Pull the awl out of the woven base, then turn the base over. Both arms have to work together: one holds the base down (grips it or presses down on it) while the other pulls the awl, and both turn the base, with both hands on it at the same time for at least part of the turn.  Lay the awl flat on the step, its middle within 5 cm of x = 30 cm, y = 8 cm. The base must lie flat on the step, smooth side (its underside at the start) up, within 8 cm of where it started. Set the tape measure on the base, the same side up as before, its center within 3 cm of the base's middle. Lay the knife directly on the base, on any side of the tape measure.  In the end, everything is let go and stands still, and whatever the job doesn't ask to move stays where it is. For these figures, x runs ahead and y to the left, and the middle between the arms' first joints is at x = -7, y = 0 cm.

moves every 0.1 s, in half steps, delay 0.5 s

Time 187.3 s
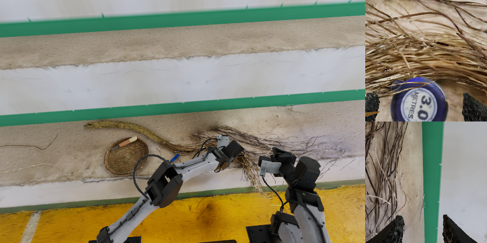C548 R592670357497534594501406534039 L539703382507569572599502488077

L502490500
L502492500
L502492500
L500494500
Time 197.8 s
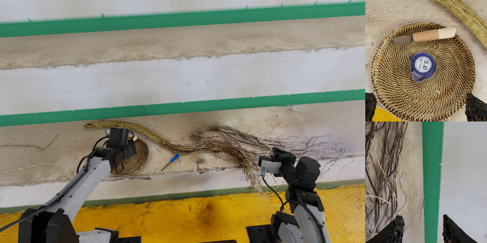C548 R592670357497534594501406534039 L421669366471573562592503539082

L502504500
L502504502
L502504502
hold
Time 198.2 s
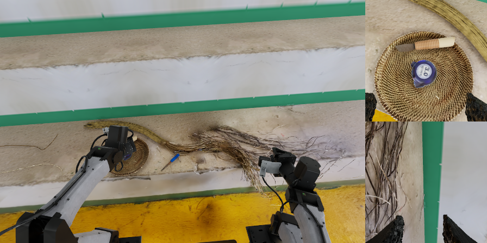C548 R592670357497534594501406534039 L420666366469570564591503541082

L502504502
hold
L502504502
hold
L502504500
L502504500
L502504500
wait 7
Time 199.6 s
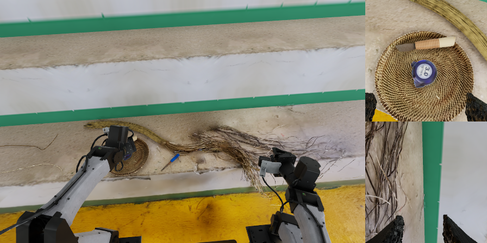C548 R592670357497534594501406534039 L420666366469570564591504541082

hold
hold
hold
hold
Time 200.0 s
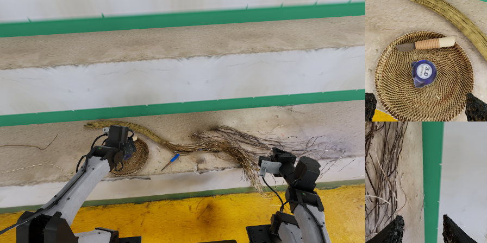C548 R592670357497534594501406534039 L420666366469570564591504541082

hold
hold
hold
hold
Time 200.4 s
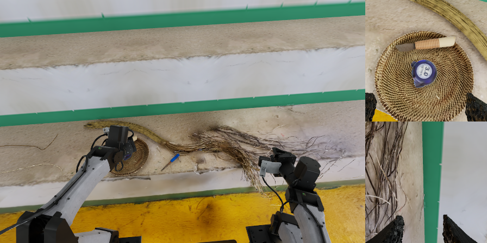C548 R592670357497534594501406534039 L420666366469570564591504541082

done
